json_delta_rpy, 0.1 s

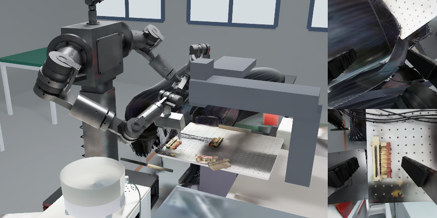R 354 74 68, 5 42 -91, 99 -12 0, 80. L 419 537 183, 0 0 -100, -69 -72 0, 96. Camera 933 -1679 899, -32 88 -34, 94 34 0

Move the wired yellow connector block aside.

{"right": {"position": {"x": -0.6, "y": 0.2, "z": -0.1}, "rotation": {"roll": 0.0, "pitch": -0.1, "yaw": -0.3}}}
